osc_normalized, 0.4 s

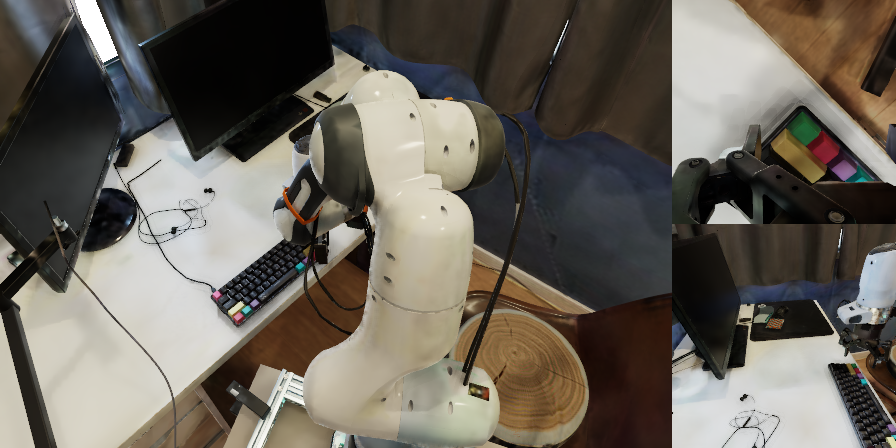R 275 -388 49, -3 2 -100, -35 93 3, 88. Camera 0 207 1044, 22 -55 -81, -93 -36 -1

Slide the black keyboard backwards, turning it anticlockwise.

[0.001, -0.004, -0.002, 0.005, -0.005, -0.008, -1.00]
